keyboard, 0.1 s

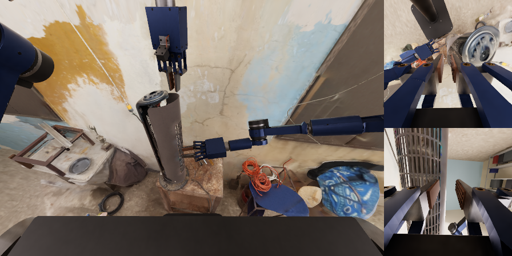R -34 502 345, -98 21 -2, 2 0 -100, 29. L -55 193 382, 1 100 -1, -91 1 42, 12. Base. Camera 858, 0 71 71, 100 0 0

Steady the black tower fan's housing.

L> d2 w8 q1 l2 z2
